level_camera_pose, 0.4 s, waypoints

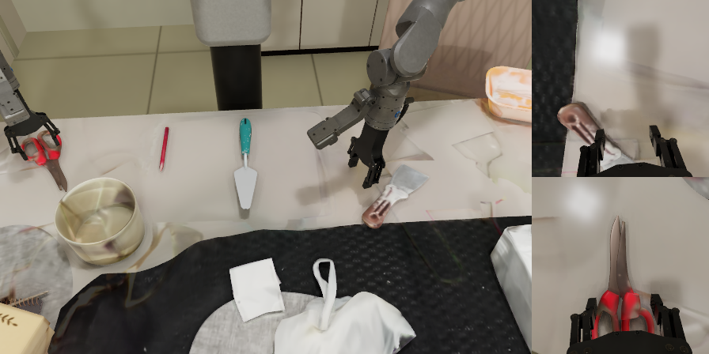R -511 719 674, 19 95 -26, -80 0 -59, 64. L 184 705 582, -10 99 -6, -35 3 94, 55. Camera 771, -1 78 63, 100 1 0
R372680418519595474420500441064 L546676395490599494465503594055

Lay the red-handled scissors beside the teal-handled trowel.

R373681419516597480421500438064 L560677388488599488430500571055
